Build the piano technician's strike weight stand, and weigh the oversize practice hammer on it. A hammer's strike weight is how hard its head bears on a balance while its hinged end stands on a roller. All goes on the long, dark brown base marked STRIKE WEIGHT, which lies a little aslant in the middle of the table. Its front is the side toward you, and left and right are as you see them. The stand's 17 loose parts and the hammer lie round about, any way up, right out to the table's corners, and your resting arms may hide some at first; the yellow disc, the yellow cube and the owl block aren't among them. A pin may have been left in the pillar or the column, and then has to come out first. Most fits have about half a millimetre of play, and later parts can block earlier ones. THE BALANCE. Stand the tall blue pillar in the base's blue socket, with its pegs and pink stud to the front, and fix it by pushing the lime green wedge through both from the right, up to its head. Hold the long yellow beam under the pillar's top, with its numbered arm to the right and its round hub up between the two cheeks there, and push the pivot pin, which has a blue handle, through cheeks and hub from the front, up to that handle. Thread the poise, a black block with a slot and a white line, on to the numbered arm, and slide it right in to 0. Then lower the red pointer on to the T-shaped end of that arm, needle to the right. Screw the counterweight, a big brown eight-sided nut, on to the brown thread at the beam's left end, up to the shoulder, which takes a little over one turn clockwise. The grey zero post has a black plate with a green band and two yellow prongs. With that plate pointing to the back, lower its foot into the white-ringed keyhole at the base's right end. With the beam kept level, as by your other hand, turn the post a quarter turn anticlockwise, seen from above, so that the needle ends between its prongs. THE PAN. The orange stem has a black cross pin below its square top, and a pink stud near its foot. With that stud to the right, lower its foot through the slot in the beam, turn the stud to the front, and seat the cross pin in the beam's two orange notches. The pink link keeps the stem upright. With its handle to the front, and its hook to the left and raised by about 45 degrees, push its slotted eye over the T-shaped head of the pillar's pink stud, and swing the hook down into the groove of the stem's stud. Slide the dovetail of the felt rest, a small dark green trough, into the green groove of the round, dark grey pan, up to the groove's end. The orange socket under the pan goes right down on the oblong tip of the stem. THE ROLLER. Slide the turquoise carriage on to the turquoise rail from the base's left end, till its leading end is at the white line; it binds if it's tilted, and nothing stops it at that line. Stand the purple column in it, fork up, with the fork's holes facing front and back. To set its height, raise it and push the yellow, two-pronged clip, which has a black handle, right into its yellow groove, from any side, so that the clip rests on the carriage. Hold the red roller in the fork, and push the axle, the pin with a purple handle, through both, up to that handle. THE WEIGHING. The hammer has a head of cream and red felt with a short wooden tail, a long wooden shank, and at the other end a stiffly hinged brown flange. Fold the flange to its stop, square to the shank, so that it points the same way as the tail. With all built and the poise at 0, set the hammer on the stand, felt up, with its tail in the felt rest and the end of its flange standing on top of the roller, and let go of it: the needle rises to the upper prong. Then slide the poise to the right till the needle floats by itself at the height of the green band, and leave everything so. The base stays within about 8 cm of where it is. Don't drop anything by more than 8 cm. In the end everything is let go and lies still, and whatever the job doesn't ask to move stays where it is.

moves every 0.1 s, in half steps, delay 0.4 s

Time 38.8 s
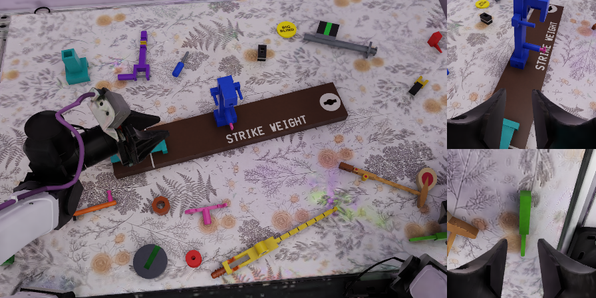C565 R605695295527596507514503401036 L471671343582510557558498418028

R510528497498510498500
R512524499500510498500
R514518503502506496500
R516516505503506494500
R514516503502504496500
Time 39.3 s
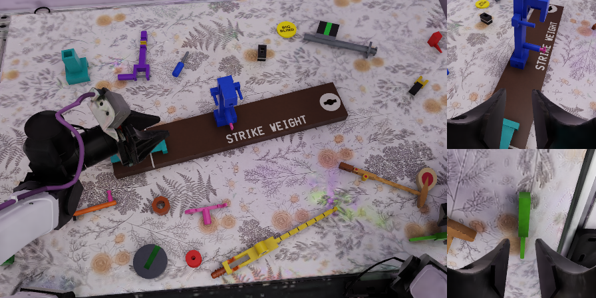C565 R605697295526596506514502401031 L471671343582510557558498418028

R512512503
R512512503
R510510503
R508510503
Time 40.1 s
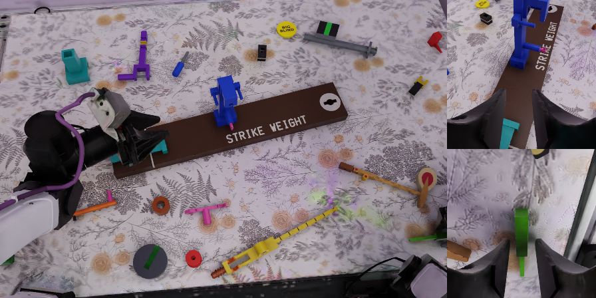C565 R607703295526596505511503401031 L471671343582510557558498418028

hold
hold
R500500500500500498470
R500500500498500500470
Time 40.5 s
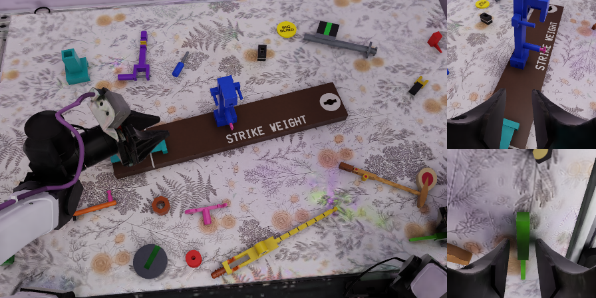C565 R607703295527596506511503401031 L471671343582510557558498418028

R500500500498500500481
R500500500498500500490
R500500500500500500489
R500500500500500500489
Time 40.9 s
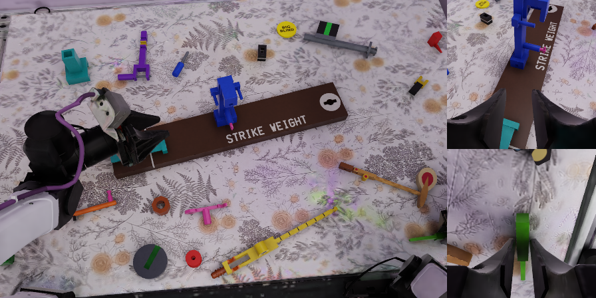C565 R607703295527596506511503401015 L471671343582510557558498418028

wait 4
R500480500
R500460498
R499424506498494500490
R501390516500488498490
R500370528500476498490
R491370529498464502490
R479380532494450505490
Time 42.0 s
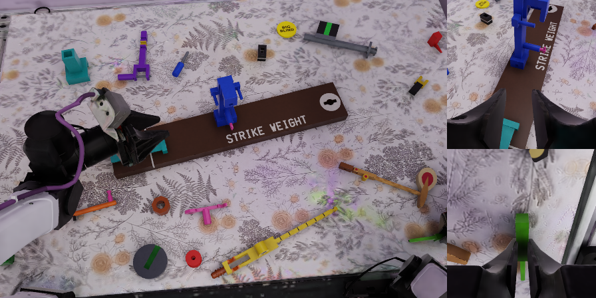C565 R607702295526596505511502401012 L471671343582510557558498418028

R475390538491440507490
R465404561489422509490
R461410581491410507490
R450436610493394507490
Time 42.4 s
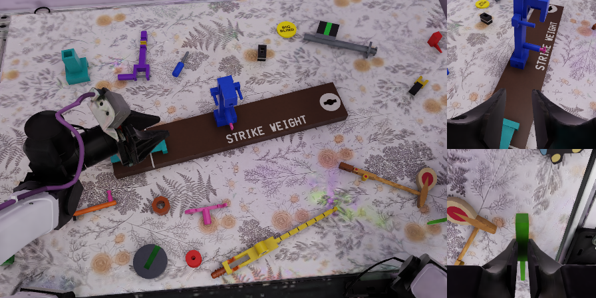C565 R610683301529595511521505402012 L471671343582510557558498418028

R444458632495384506490
R434500641498382504490
R431528649502384504490
R429560642506394503490
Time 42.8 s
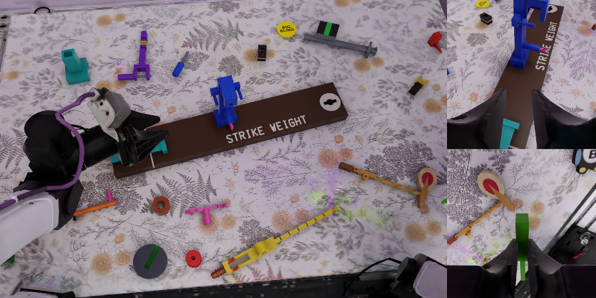C565 R608669314523596517555502416012 L471671343582510557558498418028

R433576643512404503490
R441586627518422502490
R446592612520436502490
R463586583520456502490
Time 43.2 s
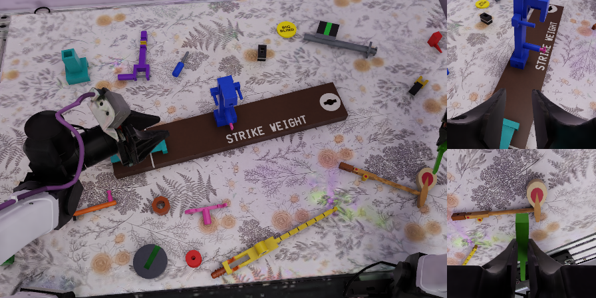C565 R599672335508598519591500459012 L471671343582510557558498418028

R473584556516470503490
R483564537514482503490
R487546531514488503490
R490520527514492503490
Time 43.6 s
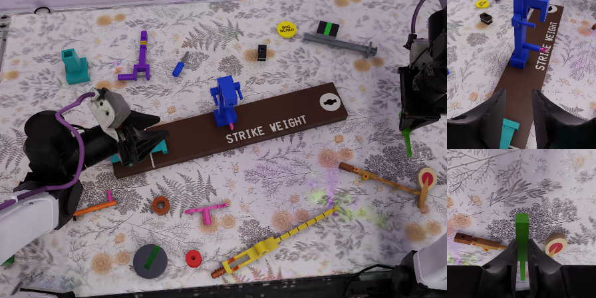C565 R591688351500598521600501496012 L471671343582510557558498418028

R488506523512494505490
R488500517508494505490
R487498511506496505490
R487500509504496504490
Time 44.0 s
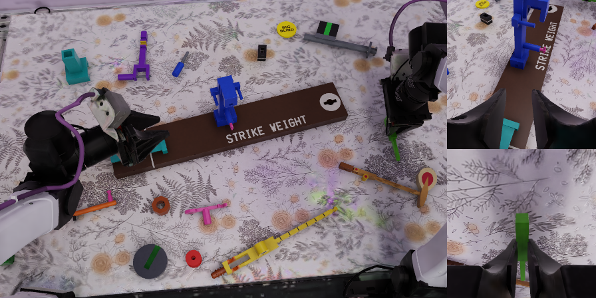C565 R590699354498597523600501504012 L471671343582510557558498418028

R487500507503496506490
R490500505502496504490
R492500503
R496500500
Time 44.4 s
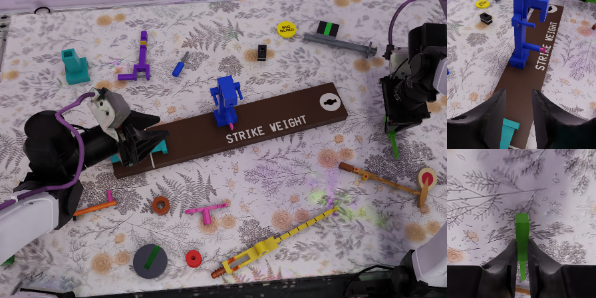C565 R590699356498597526600500505012 L471671343582510557558498418028

hold
hold
hold
hold
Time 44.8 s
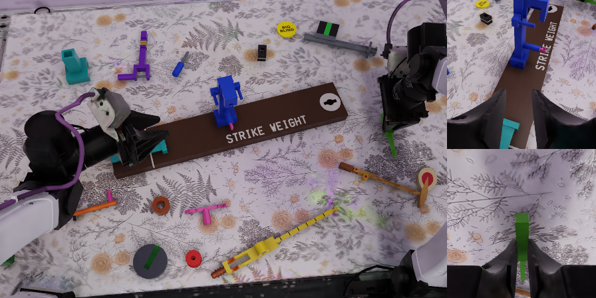C565 R588700357496596527600502506012 L471671343582510557558498418028

R502504500
R502510500
R502516500
R502520500
R502520500
R502518500
R502512502
R502508502
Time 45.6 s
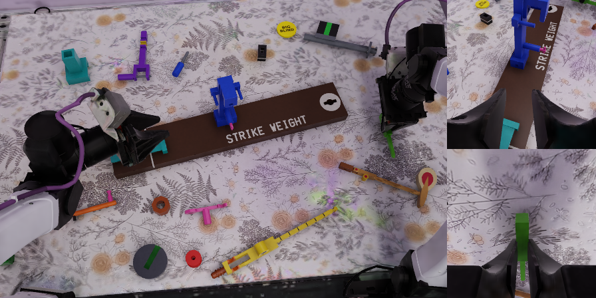C565 R588701357496596527600503507012 L471671343582510557558498418028

R502504502
hold
R502502500500500500514
R502502498500500500513
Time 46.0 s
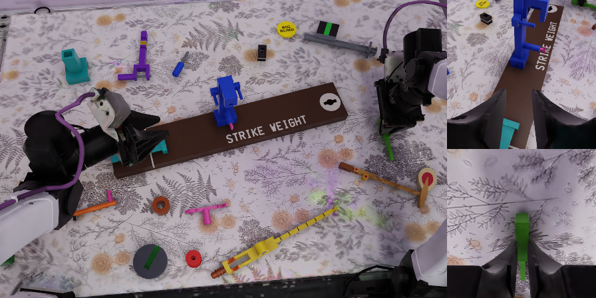C565 R588703357496596526600503507012 L471671343582510557558498418028

R502502498500500500512
hold
hold
hold
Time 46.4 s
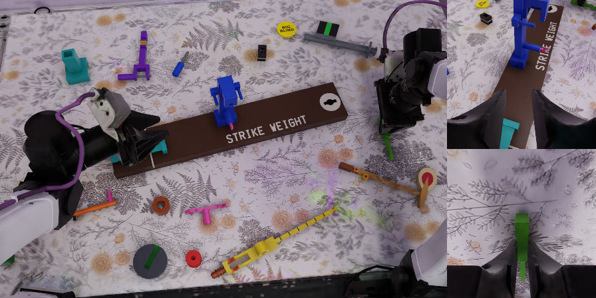C565 R588703357496596527600503507017 L471671343582510557558498418028

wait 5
R501480494
R501458488
R501430488496500500500
R501400490492502499500
R500394518482502496506
R499406536474502496506
